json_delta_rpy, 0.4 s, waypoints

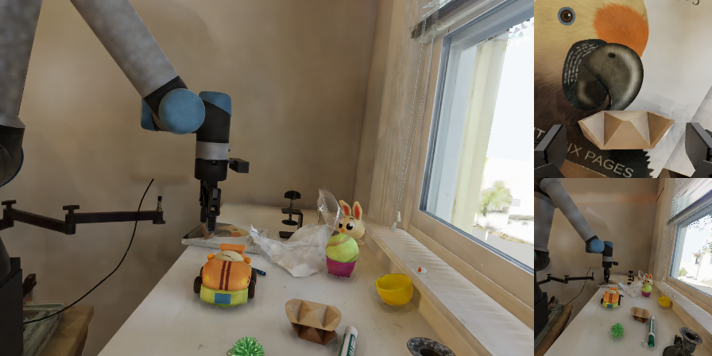R 396 208 44, 0 0 -100, 9 -100 0, 78. Camera 327 -557 267, 26 96 -13, 97 -25 9

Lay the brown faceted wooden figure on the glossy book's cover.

{"arm": {"position": {"x": 10.8, "y": -35.3, "z": 74.2}, "rotation": {"roll": 0.0, "pitch": 0.2, "yaw": 0.0}, "grip": 0.56}}
